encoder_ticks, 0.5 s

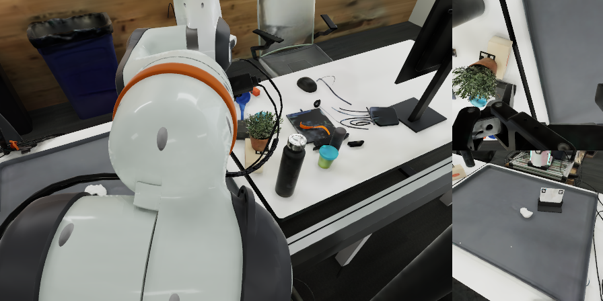R joints -14 -32 -16 -135 -14 116 -12, 366 -251 386, 11 -16 -98, 22 97 -13, 88. Camera -203 -9 892, 61 -30 -73, -44 -90 0
1887,1682,1870,506,1889,3369,1913,88

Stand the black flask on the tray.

1869,1850,1656,632,1939,3365,1674,88
